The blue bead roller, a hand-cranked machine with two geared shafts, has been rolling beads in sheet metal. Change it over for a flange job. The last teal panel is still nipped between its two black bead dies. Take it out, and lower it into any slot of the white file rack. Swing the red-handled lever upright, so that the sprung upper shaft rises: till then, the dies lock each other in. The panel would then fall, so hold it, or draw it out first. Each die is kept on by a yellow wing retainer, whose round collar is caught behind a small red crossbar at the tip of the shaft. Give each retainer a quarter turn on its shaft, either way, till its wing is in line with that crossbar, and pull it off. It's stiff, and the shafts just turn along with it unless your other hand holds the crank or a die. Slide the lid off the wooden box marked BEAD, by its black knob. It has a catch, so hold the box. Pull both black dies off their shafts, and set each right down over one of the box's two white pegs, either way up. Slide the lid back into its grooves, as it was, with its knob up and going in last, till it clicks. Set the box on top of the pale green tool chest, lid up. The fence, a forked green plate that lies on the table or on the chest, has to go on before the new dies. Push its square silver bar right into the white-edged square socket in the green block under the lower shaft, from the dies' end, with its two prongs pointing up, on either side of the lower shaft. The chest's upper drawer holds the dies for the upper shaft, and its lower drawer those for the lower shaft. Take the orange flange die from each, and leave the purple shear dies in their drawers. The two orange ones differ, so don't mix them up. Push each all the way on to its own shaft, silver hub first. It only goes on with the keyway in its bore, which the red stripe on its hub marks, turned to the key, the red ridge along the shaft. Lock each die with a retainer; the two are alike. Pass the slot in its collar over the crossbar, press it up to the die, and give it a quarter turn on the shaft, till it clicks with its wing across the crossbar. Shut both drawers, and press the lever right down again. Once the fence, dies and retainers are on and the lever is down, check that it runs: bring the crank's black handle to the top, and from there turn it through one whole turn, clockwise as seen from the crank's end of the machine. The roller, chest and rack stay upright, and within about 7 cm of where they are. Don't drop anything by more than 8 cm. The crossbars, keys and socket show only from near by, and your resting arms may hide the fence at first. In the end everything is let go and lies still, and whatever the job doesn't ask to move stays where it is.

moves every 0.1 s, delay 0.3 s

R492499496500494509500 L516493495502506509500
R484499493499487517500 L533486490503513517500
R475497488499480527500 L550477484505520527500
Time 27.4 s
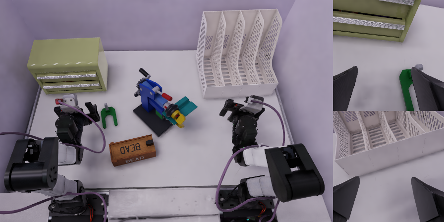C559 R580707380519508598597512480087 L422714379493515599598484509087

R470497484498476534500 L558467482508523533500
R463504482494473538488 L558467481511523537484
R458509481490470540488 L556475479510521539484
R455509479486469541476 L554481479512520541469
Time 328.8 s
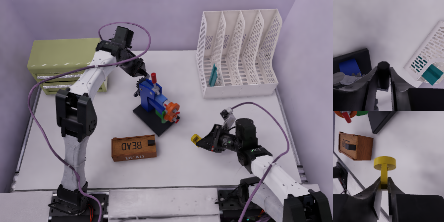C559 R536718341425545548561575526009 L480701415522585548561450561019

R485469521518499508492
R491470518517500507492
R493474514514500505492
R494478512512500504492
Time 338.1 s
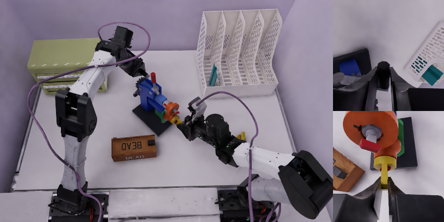C559 R518710357432533565572513568009 L479701415521585548561450561019

R502499503525500473492
R502499503525499474492
R502499503525499474492
R502499503524499476492
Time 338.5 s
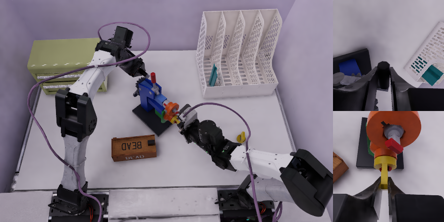C559 R518710357440533573571479567009 L479701415521585548561450561019

R502499503524499477492
R502499503519499482492
R501499502514499487492
R501499502508498493492
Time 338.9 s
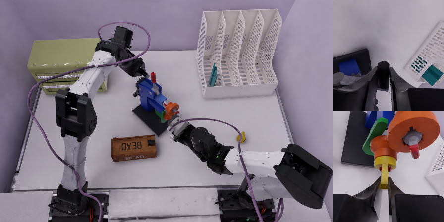C559 R518710357448530580561448559009 L479701415521585548561450561019

R501499502505498496492
R500499502503498499492
R500499501503498499492
R500499502503499499492
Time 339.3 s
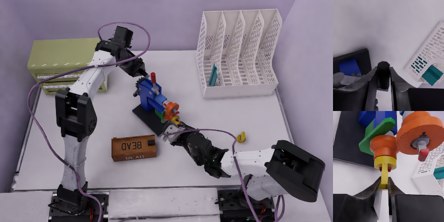C559 R519710357452527584553433552009 L479701415521585548561450561019

R500499502503499499492
hold
hold
hold
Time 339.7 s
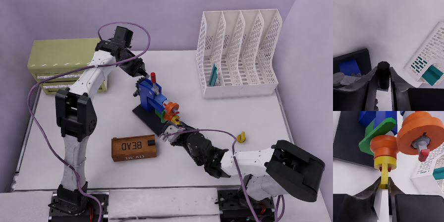C559 R519710357452526584553433552009 L479701415521585548561450561019

R500499502502498500518
R500499501502498500518
R501499501502498500516
R502502501
R503505500
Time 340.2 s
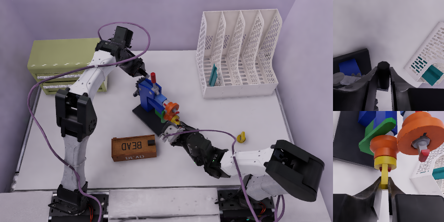C559 R518710357452526584553432551017 L479701415521585548561450561019

R504507499
R505508499
R507507498499501498508
R507504497499501499508
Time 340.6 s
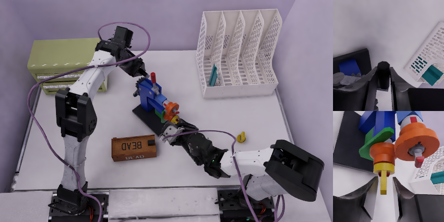C559 R517708358449523583552432551025 L479701415521585548561450561019

R513502489499501500507
R519499482
R530497478497504500505
R537497479493508499500
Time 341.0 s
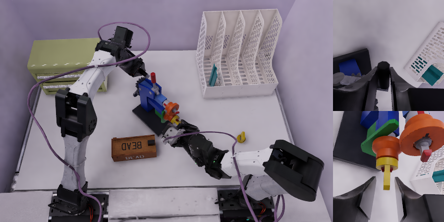C559 R518711357449525583551431552032 L479701415521585548561450561019

R548503486482516497510
R558513493472522493508
R565521498464528491506
R570523500460531492500
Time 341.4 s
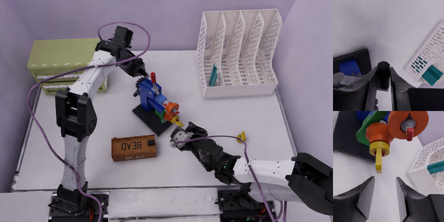C559 R526707352451523584554433551038 L479701415521585548561450561019

R568527494458531496500
R565528488457531500500
R560525485457531503500
R556521484458531506500
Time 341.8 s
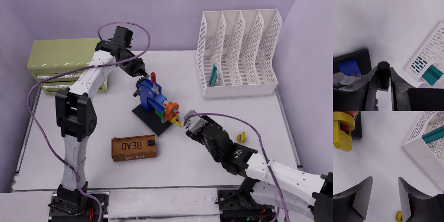C559 R543705356474545585567445550044 L479701415521585548561450561019

R553516483460531509500
R549513482462531512500
R544510481465532514500
R540508481467533516500
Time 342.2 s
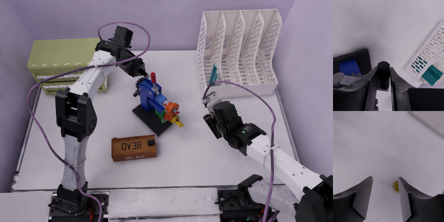C559 R562710358499573568584464540044 L479701415521585548561450561019

R536507481468532517500
R533505481470532517500
R522510480472525515500
R512514478473519512500
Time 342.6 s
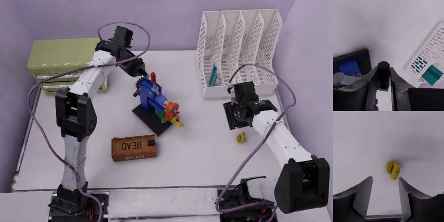C559 R579713359508590542598485515044 L479701415521585548561450561019

R500517477476511509500
R495517479479506506500
R494509482485503504500
R496502485490503502500
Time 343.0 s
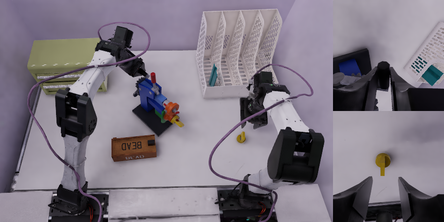C559 R589717358504598518600497491044 L479701415521585548561450561019

R497496488493503502500
R497494489495503501500
R497494489494503501500
R498494488494503501500
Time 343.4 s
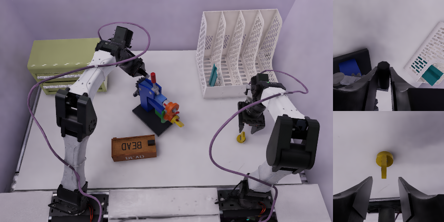C559 R588722356501600507600500490044 L479701415521585548561450561018

R498494489494502501500
R498495489495502501500
R498497490496501501500
R499499492496501500500
R499499495
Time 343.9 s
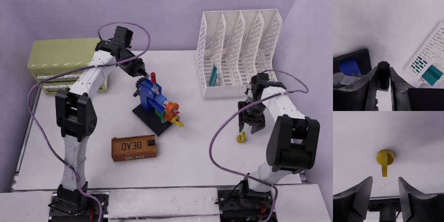C559 R588721355501600505599500489044 L479701415521585548561450561018

R500499498
hold
hold
hold
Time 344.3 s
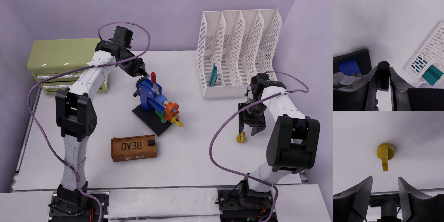C559 R587721353500600501599500487044 L479701415521585548561450561018

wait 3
R500507500498500500500
R500513499494500501500
R500520497491501501500
R500523497490501501500
R500521498493501500500
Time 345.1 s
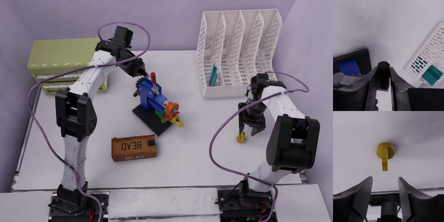C559 R587721352500600500599500487044 L479701415521585548561450561018

R500519501
R501513503
R501510503503501499500
R501508500
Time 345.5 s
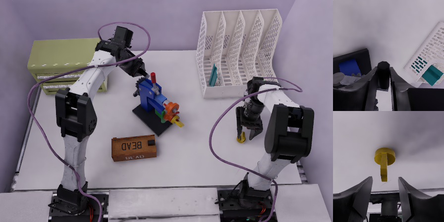C559 R587728351498599489599500487044 L479701415521585548561450561018

R500507497
R500505497
R500504497
R500503496
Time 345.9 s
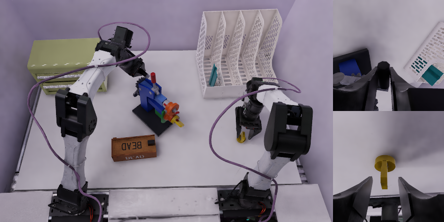C559 R587730353499600491599500486044 L479701415521585548561450561018

R500503496
R500502496
hold
hold
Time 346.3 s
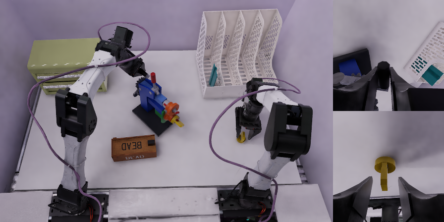C559 R587731352499600491599500486044 L479701415521585548561450561018

R501498501
R501498501
R501498501
R501498501
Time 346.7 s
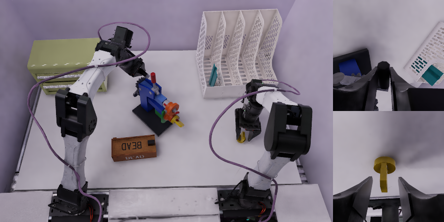C559 R587732352499599490599500486044 L479701415521585548561450561018

R500498501
R500498501
hold
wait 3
R500500500500500500486
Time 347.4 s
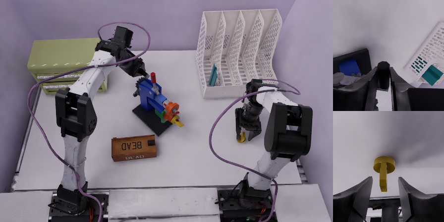C559 R587731352499600491599499486044 L479701415521585548561450561018

R500500500500500500486
R500500500500500500489
hold
hold
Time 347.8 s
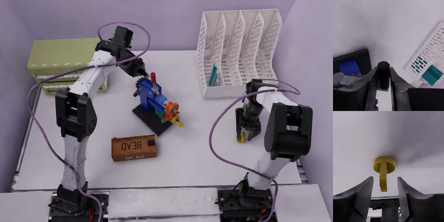C559 R587731352499600491599499486036 L479701415521585548561450561018

hold
R500500500500500500485
R500500500500500500485
R500500500500500500489
hold
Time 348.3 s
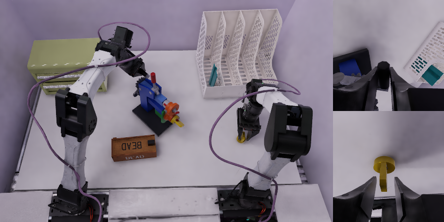C559 R587731352499600491599499486029 L479701415521585548561450561018

hold
hold
R500500500500500500489
R500500500500500500489
R500500500500500500493
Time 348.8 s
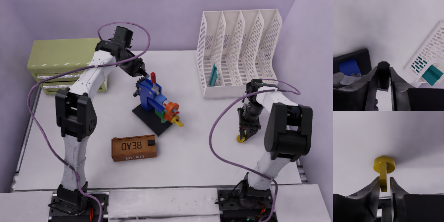C559 R587731352499600491599499486016 L479701415521585548561450561018

hold
hold
hold
R500499500500500500491
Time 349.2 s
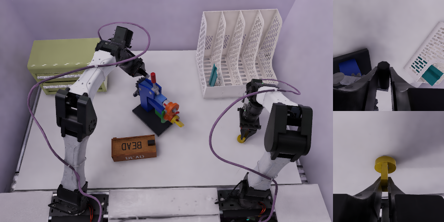C559 R587731352499600491599499486009 L479701415521585548561450561018

R500497501501500500491
R500488504506500499492
R501479507510500499492
R497470508516496498492
R494466508519493497492
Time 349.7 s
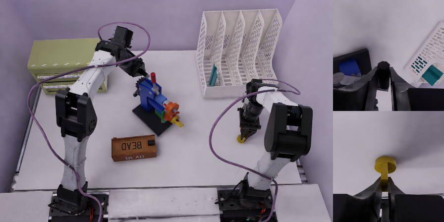C559 R587731352499600491599499486009 L479701415521585548561450561018

R484471503521483495492
R474476500522474493492
R467481498523467491492
R465482500525464489492
